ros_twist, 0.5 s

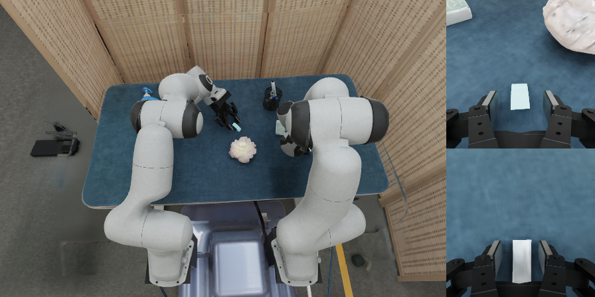R 430 -367 26, -7 -49 -87, -99 15 0, 40. L 567 -16 30, -47 -60 -65, -79 62 0, 47. Camera -148 20 1126, 46 1 -89, 0 -100 -2

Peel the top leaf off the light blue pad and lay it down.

right_twist: {linear: {x: 0.000, y: 0.000, z: 0.000}, angular: {x: 0.00, y: 0.00, z: 0.00}}
right_gripper: {position: 0.039}
left_twist: {linear: {x: 0.000, y: 0.001, z: -0.001}, angular: {x: 0.00, y: 0.00, z: 0.00}}
left_gripper: {position: 0.047}
